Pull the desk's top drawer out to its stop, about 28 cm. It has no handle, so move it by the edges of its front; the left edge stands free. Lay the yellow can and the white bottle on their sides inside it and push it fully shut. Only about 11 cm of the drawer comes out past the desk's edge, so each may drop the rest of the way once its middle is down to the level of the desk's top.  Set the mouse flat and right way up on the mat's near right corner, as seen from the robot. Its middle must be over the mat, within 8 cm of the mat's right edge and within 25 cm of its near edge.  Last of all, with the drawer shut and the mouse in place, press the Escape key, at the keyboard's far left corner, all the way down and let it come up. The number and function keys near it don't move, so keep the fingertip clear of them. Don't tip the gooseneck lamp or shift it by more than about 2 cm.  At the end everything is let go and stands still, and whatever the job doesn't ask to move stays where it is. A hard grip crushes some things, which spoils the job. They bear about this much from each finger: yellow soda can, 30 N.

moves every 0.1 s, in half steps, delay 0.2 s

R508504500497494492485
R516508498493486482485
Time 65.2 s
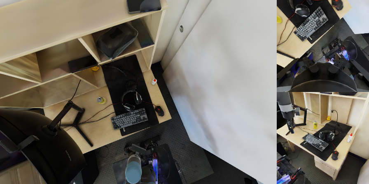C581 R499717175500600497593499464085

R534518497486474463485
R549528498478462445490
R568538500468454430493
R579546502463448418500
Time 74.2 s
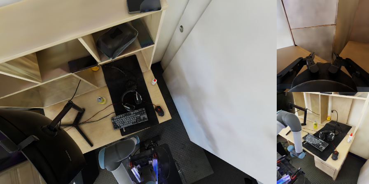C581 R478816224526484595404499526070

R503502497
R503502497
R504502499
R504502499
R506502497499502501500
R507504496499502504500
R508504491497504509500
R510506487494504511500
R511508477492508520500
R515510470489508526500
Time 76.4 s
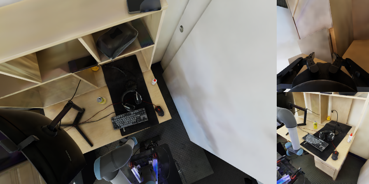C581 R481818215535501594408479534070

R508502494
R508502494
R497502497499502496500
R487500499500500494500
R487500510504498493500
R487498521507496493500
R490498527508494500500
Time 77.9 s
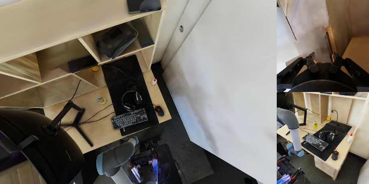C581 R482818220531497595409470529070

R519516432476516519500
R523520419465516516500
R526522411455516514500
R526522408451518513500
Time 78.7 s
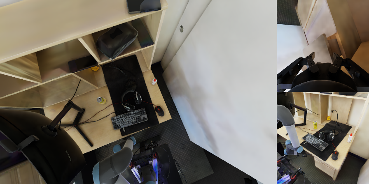C581 R487824203541527587418469549070

R512524431445520519500
R509524433449522523500
R509524433452524526500
R508520429461532529500
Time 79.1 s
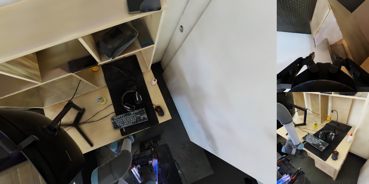C581 R489827194545549575424476561070

R509516425466538531500
R511508418469544528500
R512502414470546527500
R514494415463542523500
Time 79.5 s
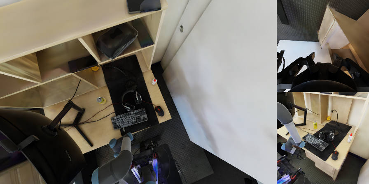C581 R491830186547566559436479574070

R515490419458536520500
R514484426452530517500
R515480431449526517500
R512474436448524519500
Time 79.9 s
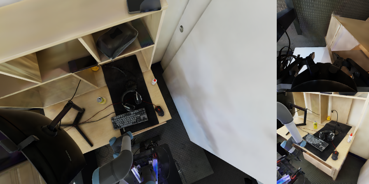C581 R493831175548578539451487586070

R512468439446522520500
R512456442445522519500
R512446445445520519500
R514436443446520515500
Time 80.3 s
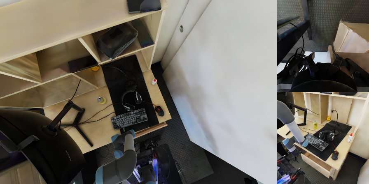C581 R495828167545588516461504592070

R514430443446518512500
R514432446451514507500
R515436450453510505500
R514450457465506504500
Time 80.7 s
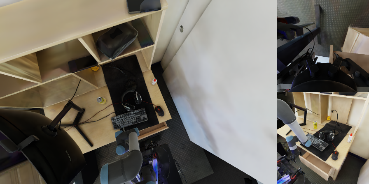C581 R497821160540591491468523592070

R514462463475502503500
R508476474484500502500
R506484483492500503500
R503490491
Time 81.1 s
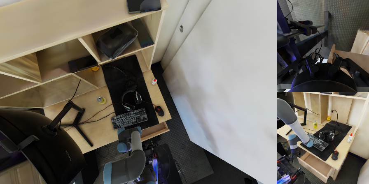C581 R498816154538589477470535588070

R501492496
R499494499
R499494499
R499494499
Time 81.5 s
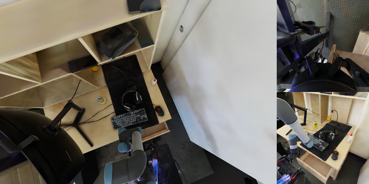C581 R499815154538589476470536588070

R500494497
R494494509
R487492518
R479466524
R470442527
R472394528
R473354530
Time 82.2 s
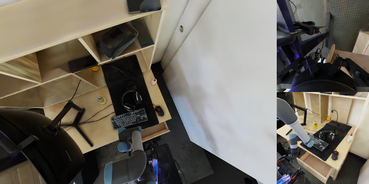C581 R498813155538589475470537588070

R482322544503494500500
R491304558504492499500
R509312590510482499500
R526328621516472498500
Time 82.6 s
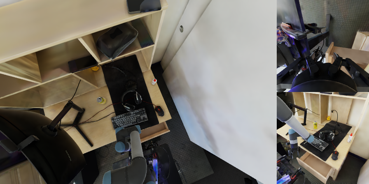C581 R495796160538589475469537588070

R545362654524462498500
R561392678528454497500
R572416695533448498500
R576432705534444497500
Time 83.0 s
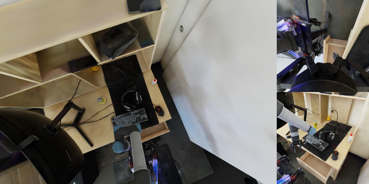C581 R498778174541590486459531586070

R581440709535442498500
R582444713537440497500
R584444714537440497500
R584444714538440495500
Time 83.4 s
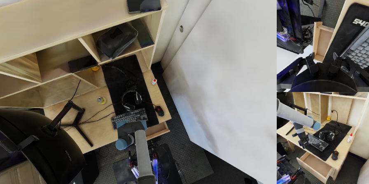C581 R507771198541591508440520577070

R584444714538438495500
R582444716538438495500
R582442716538438495500
R582442716538438495500
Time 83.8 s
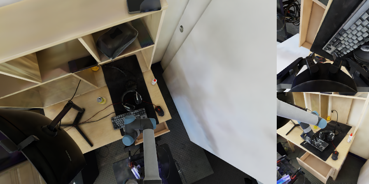C581 R517766224537587531423510562070

R584442714538438495500
R582442713538440495500
R582444713538440495500
R582446713538440495500
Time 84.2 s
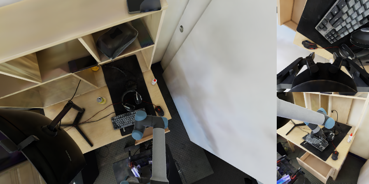C581 R527760249527581553409503542070

R579458713535444496500
R575468714532446496500
R564498706527456496500
R552524698521466496500
